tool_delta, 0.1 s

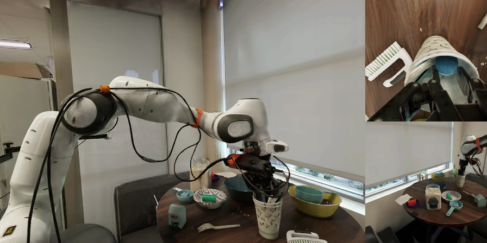R 261 308 581, 13 99 3, -55 5 84, 30. Camera 416, 0 5 100, 100 4 0

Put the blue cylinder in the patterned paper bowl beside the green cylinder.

R501499505
